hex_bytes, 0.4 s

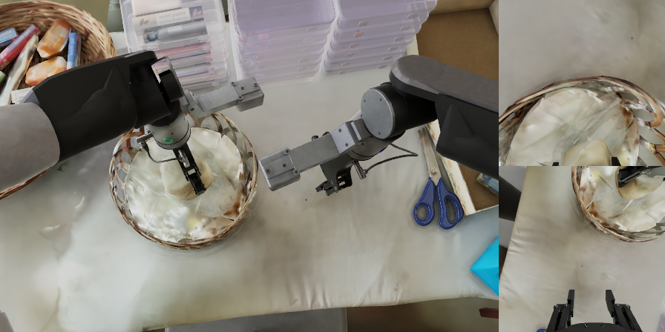R 108 839 179, -24 97 -10, -35 1 94, 40. L -104 947 205, 10 97 -22, 42 -24 -87, 68. Camera 1042, 0 98 22, 100 0 0

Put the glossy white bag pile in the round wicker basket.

8057FF80380280A7FE6CE80A7EE8528008008009D3
